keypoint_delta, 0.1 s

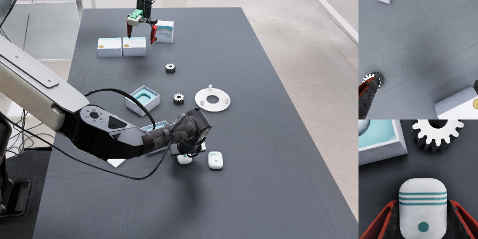R 45 800 642, -8 94 33, 98 1 22, 45. L -128 669 1123, -13 94 -31, -92 0 40, 99. Camera 820, 3 71 71, 100 -4 0

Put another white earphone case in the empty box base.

R498464503510500501497498499 L500500500495500502504500498
